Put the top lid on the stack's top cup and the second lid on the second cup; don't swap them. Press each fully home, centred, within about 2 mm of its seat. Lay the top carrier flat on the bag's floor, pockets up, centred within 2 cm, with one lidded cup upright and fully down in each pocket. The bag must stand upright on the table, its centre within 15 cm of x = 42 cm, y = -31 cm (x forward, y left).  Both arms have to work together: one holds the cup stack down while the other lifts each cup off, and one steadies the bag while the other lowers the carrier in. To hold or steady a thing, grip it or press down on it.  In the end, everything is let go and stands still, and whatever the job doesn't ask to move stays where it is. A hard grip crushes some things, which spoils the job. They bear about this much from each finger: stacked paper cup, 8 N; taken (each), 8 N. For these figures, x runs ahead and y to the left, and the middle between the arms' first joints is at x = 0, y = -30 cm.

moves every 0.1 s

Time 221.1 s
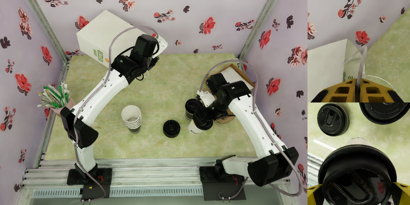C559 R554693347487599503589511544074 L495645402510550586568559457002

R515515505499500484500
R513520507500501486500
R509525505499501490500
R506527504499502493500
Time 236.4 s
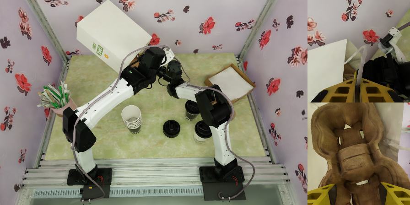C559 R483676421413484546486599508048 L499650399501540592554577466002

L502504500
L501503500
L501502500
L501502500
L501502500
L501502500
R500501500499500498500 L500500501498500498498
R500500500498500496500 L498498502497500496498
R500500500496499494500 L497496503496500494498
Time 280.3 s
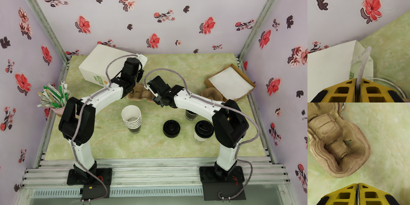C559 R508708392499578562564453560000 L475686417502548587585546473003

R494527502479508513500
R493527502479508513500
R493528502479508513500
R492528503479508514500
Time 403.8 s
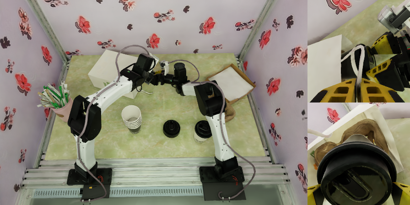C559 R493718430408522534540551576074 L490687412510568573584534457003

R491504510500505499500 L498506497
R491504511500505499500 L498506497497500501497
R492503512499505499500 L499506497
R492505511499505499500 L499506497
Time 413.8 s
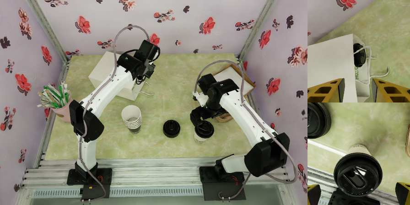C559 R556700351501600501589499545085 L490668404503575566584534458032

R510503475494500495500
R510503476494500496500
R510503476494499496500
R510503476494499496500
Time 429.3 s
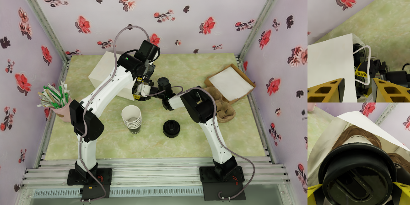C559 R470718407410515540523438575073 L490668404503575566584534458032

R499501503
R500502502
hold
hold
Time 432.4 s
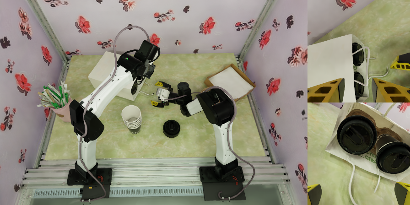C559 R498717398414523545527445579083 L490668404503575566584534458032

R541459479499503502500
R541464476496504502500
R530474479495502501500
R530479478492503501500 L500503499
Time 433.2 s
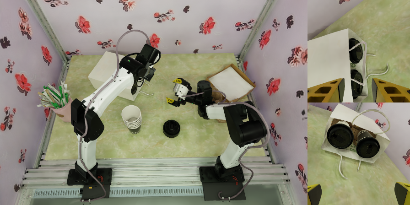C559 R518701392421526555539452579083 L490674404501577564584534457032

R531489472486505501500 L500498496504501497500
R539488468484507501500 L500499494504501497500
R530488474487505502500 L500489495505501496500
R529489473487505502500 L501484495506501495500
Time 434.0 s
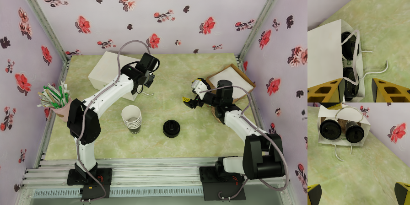C559 R539690384432536564554467577083 L489684402502577564584534457032

R527497467484506503500 L503487495505501495500
R534491465484508504500 L502488494505501495500
R525489471489505504500 L501486494505500496500
R522486471489505505500 L502482495505500496500
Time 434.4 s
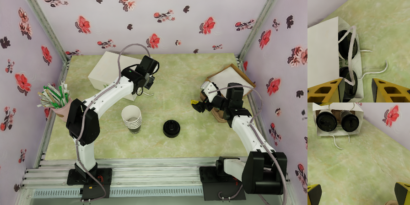C559 R549689379439544566563477574083 L489686402502576564584534457032

R523482471489506505500 L502479496505500496500
R529477469489509505500 L500479496504500496500
R528474468490509505500 L499480495504500496500
R522479467490508505500 L499482496503500497500
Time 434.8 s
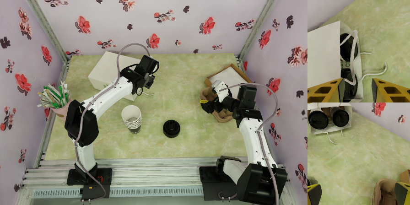C559 R561683375447549569573485566083 L489683401504574567584533458032

R517485469490506505500 L500489497
R511488471492504505500 L501498499
R504490476495501504500 L501503500
R501489478497500504500 L501503500
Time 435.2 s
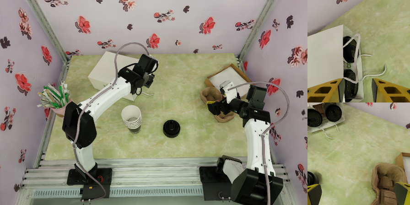C559 R567682370453555569580493560083 L489680400505573568585533458032

R500487480499499503500 L501503500
R501485481500500503500 L500503500
R500485482501500503500 L500503501
R499485483501499503500 L500503501
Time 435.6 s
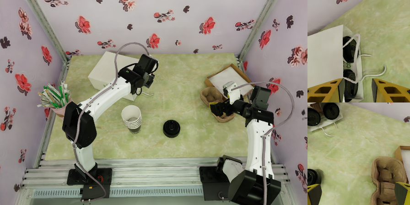C559 R570681368455557568582497557083 L489680400505573568585532458032

R499485483502499503500 L500503500
R499485484502499502500 L500503501
R496487485502498502500 L500503501
R494488487503497502500 L500503500
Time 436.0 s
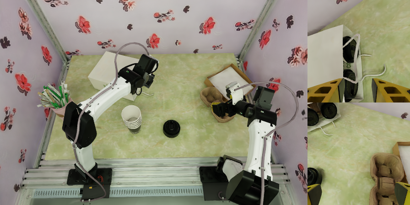C559 R572680367457559568584498555083 L489680400505573568585532458032

R492488489504496502500 L500502500
R493489490504497502500 L500503500
R492488490505496502500 L500502500
R492488490505496502500 L500502500
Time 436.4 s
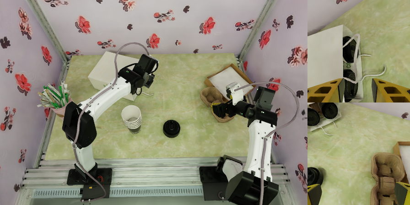C559 R572679365456558569583498555083 L489680400505573568585532458032

R493490492504497502500 L500502500
R495494495502498501500 L500502500
R498498498 L500502501
L500502501
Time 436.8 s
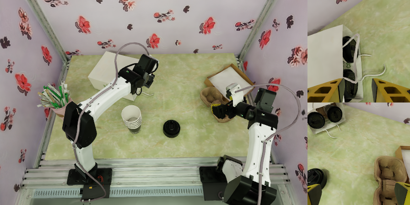C559 R570677364453556569582498557083 L489681400505573568585532458032

hold
hold
hold
hold
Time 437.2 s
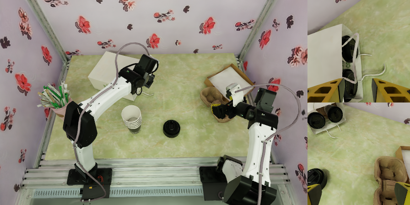C559 R570677364453555569582498557083 L490681400505574567585532458032

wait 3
L500505506
L500509511
L501509511
L500509513
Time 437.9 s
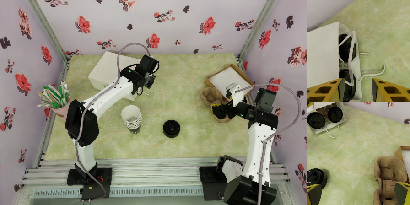C559 R570677364453555569582498557083 L490685401504576565584532457032

L500505515503500499500
L500502516504501498500
L501501516504501498500
L502500514504501498500
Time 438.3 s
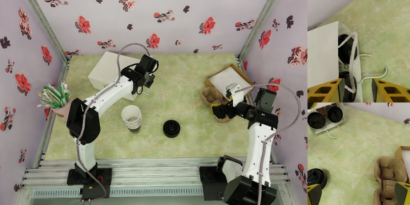C559 R570677364453555569582498557083 L490687404504576565585532457032

L502502513503501499500
L502502513503501499500
L502501514504501499500
L502498513504501499500
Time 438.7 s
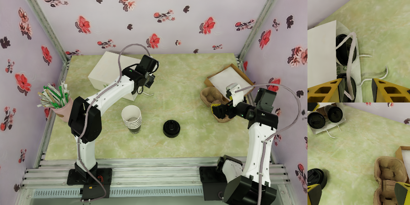C559 R570677364453555569582498557083 L490689406504576565584532457032

L502496511504500498500
L502494509504500498500
L501494508504500498500
L501494508504500498500
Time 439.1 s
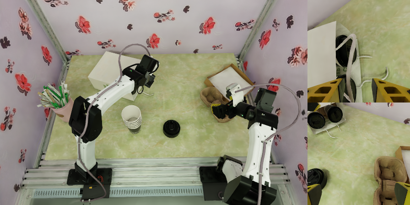C559 R570677364453555569582498557083 L490689406505576565584532457032

L501494508504500498500
L500495507503500499500
L500497505
L500499502
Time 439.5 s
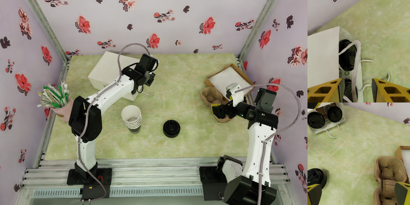C559 R570677364454556569582498557083 L490688408505574567585532458032

hold
hold
hold
L500501499500500500468
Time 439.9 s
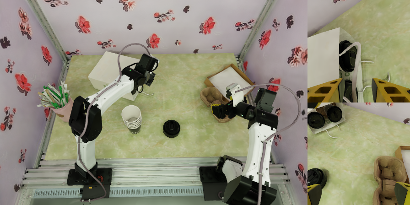C559 R570677364454556569582498557083 L490688408506573568585532458022

L500501499500500500468
L500501499500500500487
hold
hold
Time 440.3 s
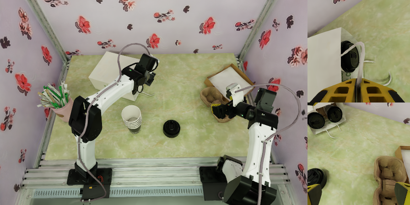C559 R570677364454556569582498557083 L490688408506573568585532458003

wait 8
L499497499
L498492499499499500497
L495484498498497498498
L493477496498494496498
L490470495497491493498
L486466495497489491497
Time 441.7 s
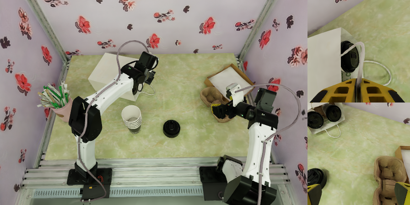C559 R570677364454556569582498557083 L490684408506574567588528461003

L483464493497488490498
L480463492496488489498
L480463491497488489498
L482461491497489489497
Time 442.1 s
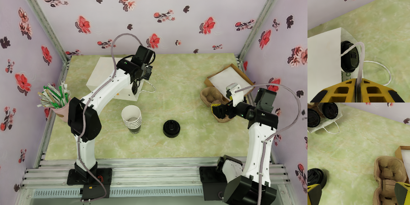C559 R570677364454556569582498557083 L486678408505576565593519470003

L483463489498490490497
L484464489498491490497
L484466489499492491498
L485466489499493491498
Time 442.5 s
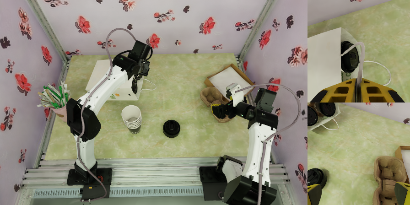C559 R570677364454556569582498557083 L483673408506577564596512476003

L485466488499493491498
L485465487499493490498
L485465487499494490497
L485465487499494490497
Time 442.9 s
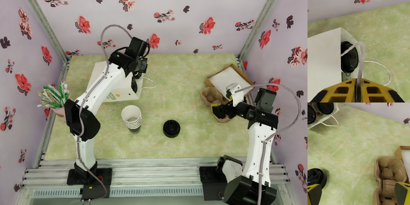C559 R570677364454556569582498557083 L480669408507577563598505482003

L485464486500494490498
L485464486500494490498
L486464485500494489498
L486463486500495489498
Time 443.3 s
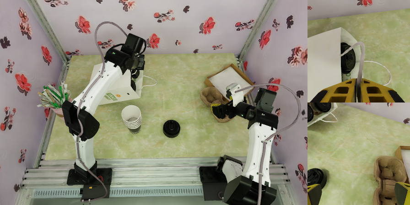C559 R570677364454556569582498557083 L478666408509577563599499487003

L486462486500495488498
L486461485500495487498
L486458484501494484497
L486456484501494482498
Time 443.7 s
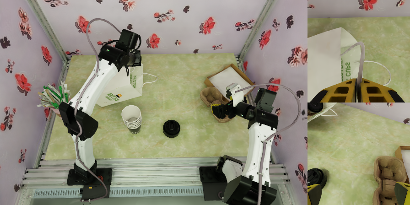C559 R570677364454556569582498557083 L474661408513577563599489492003

L487454483501495480498
L490453484501496478498
L493455484502497478497
L496456484502498477498
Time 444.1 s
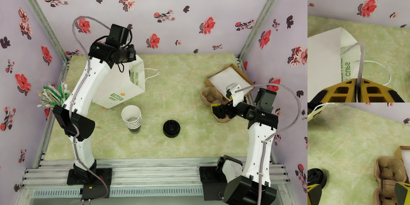C559 R570677364454556569582498557083 L470654407522574564596473498003

L499459485502500476498
L501461487503502475498
L504464490503504475497
L505468492503505475498
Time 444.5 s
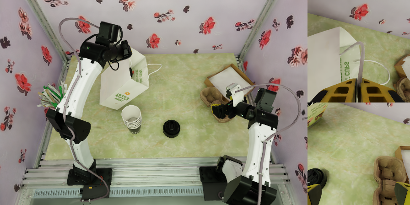C559 R570677364454556569582498557083 L467650406534569564590456499003

L508471494503507475498
L509474495503509475498
L511477495502511475498
L513480495502513475498
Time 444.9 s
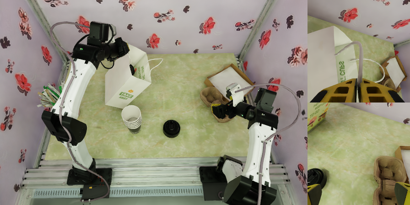C559 R570677364454556569582498557083 L465648409547561564581441496003

L514482493501511480498
L514483489500509485498
L515485487499507489498
L512486487499506492498
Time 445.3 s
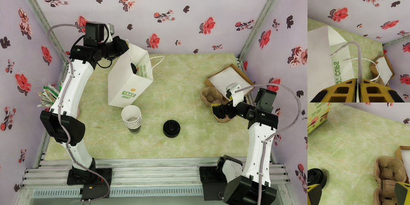C559 R570677364454556569582498557083 L465648410556555562575434492003

L509487488499505493498
L508488489500504494498
L507489490500504495498
L504490491500502497498
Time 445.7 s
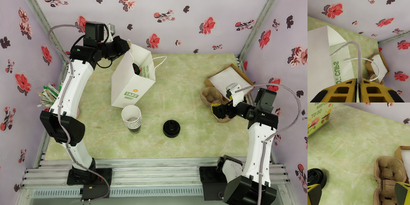C559 R570677364454556569582498557083 L467647409560553560571430491003

L502491493
L499493496
L498494497
L498495499
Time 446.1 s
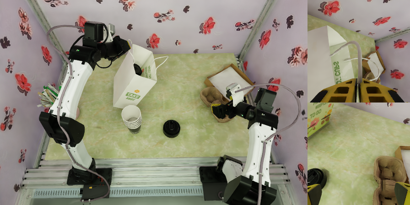C559 R570677364454556569582498557083 L468646407562552559569428491003

L498497500
L498498501
L498497502
L498497502
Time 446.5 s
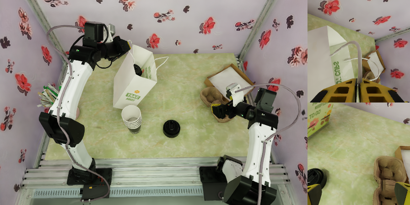C559 R570677364454556569582498557083 L468646407562553558569429491003

L498497502
L498497502
L498498502
L498498502
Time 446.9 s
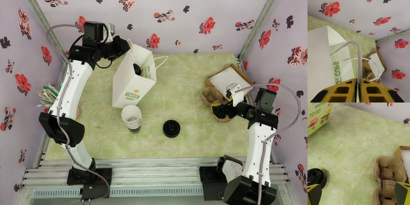C559 R570677364454556569582498557083 L468645407561553559570430490003

L499499501
hold
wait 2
L500502503500503495498
L500504505499506490498
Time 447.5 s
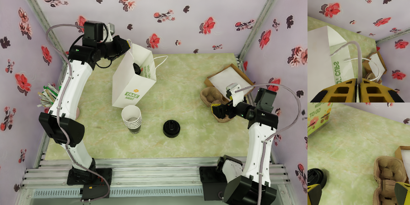C559 R570677364454556569582498557083 L468645407561552559570429489003

L502507507498510486498
L502510509497512483498
L505512509497514482498
L508514510496515482498
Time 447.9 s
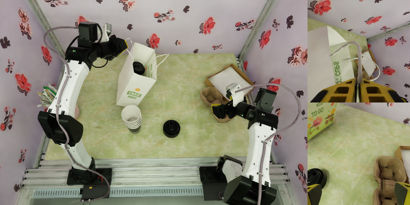C559 R570677364454556569582498557083 L466645409571544554560422484003

L509515508496513486498
L508519510494512487498
L507525511493512488498
L505530513491512488498
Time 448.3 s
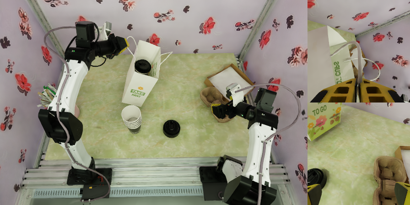C559 R570677364454556569582498557083 L467644410580536548551417477003

L503531512491510490498
L503530511491509491498
L503529510491510491498
L503528510491509491498
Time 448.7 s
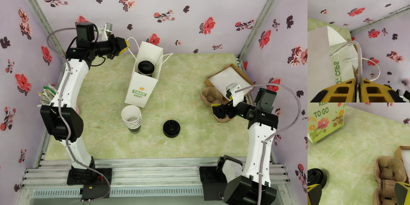C559 R570677364454556569582498557083 L467647412585532542544414476003

L502528509491507493498
L501525507491505494498
L501523506492504495498
L501523506492504496498
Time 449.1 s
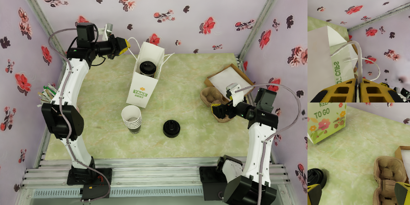C559 R570677364454556569582498557083 L468648413587530539541412475003

L500524506492503496498
L500523506492503497498
L500517504494502498498
L501511501496501499498
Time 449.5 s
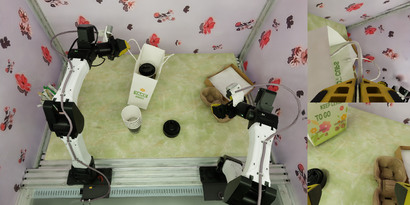C559 R570677364454556569582498557083 L467652415589528536538410477003

L502510500496500500498
L502509499496500500498
L501509500496500501498
L500509500496499501498
L500509500496499501498
L500508500496499501498
L500508500496499501498
L500508500496499501498
L500508500496499501498
L500508500496499501498
L500507500497499501498
L500507500497499501498
L500506500497499501498
L500506500497499500498
L500506500497499500498
L500506500497500500498
L500506500
L500506500
L500506500
L500506500
L501503499500499498498
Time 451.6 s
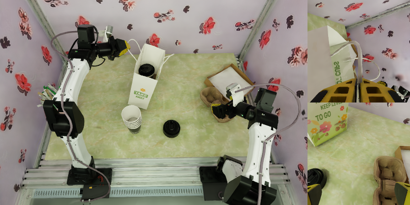C559 R570677364454556569582498557083 L467652415589528536537410477003

L503501498502499495498
L507496495503499490498
L510489494504499486498
L514481492502499482498
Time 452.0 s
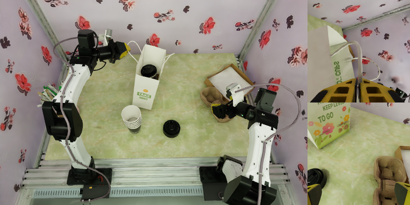C559 R570677364454556569582498557083 L467655414590521539531407478003

L518471490502499480498
L500500500500500500498
L500500500500500500498
L494496502504501503498
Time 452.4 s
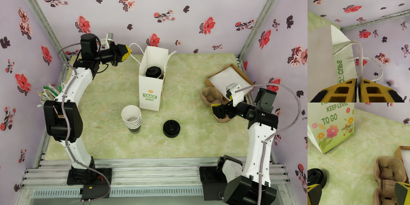C559 R570677364454556569582498557083 L468658414590519539527405484003

L494495502504501502498
L495495502504501501498
L497495501504501501498
L497495501504501501498
